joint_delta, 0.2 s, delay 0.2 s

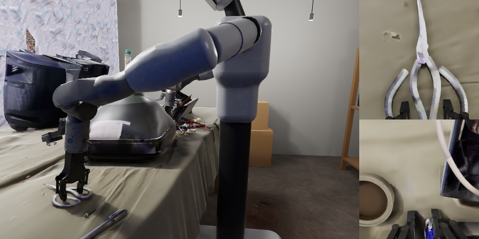R joints 17 67 -41 -100 121 49 -54, 354 -370 7, 14 -2 -99, -15 -99 0, 20. L joints -62 61 82 -69 -57 53 -24, 478 430 16, 22 -7 -97, -41 -91 -3, 43. Camera 102 1006 359, 12 -97 -21, -99 -12 0

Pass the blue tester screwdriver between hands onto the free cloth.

R524505467493509485499499 L500500500500500500500501
